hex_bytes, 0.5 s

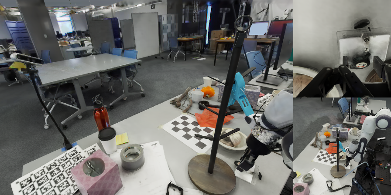R 343 516 397, -14 98 16, -69 2 -72, 48. Camera 541, -3 44 90, 100 7 0

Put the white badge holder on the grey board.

8047F97FC7FC8047FF729
